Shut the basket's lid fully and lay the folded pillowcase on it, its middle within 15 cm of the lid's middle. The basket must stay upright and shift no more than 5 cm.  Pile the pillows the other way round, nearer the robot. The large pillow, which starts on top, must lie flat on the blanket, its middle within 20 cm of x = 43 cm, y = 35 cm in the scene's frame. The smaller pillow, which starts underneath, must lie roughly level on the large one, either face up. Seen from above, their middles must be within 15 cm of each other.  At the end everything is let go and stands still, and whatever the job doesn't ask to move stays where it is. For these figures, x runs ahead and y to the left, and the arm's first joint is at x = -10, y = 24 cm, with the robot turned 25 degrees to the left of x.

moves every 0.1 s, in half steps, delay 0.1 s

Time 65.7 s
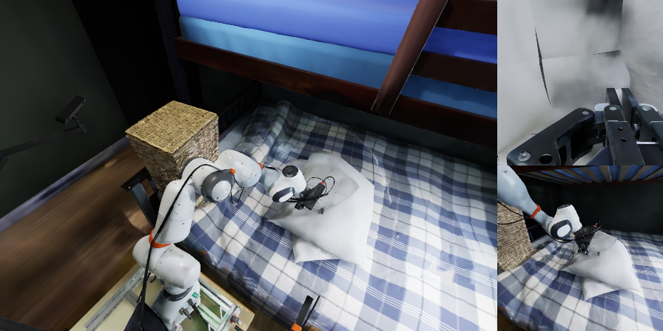C547 R580767426540591509441534427009e464651377

R500510488
R500510488
R500510488
R500508488
R500508488
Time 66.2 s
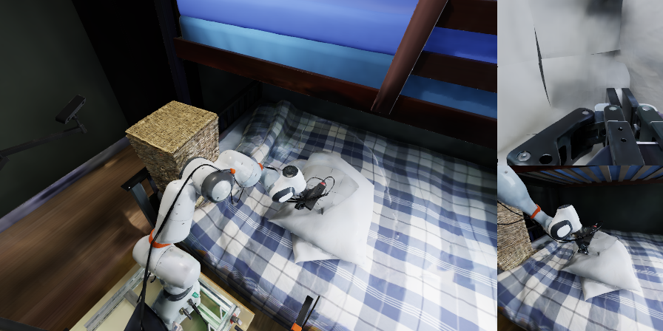C547 R580768426540591509441533427009e464651377

R500508488
R500508488
R500508488
R500508488
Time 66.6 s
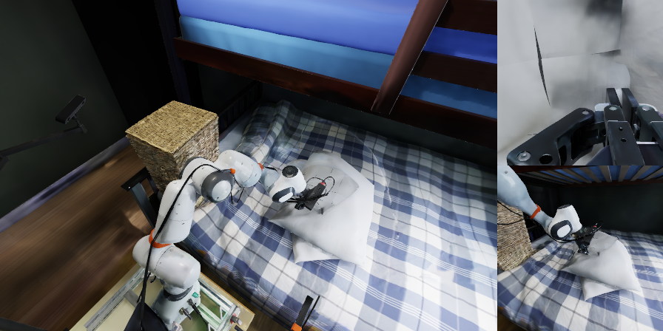C547 R580768426540591509441533427009e464651377

R500508488
R500506488
R500506488
R500506488
R500506488
R500506488
R500506488
R500506488
R500508488
R500508488
R500506488
R498478488
R496450489
R489422488496502501491
R481398488499504504491
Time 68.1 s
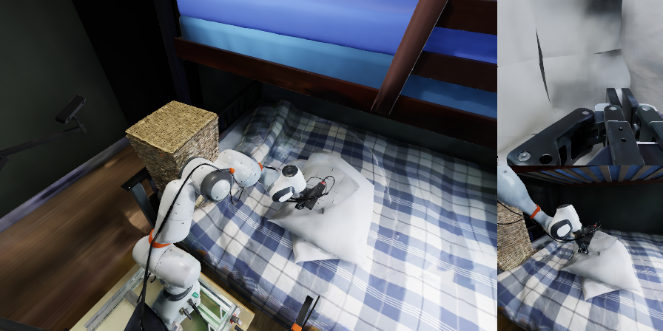C547 R580766426541591508441533426009e463650377

R465376491500510508491
R452362494503516514491
R433354493504524518491
R421352494506530521491
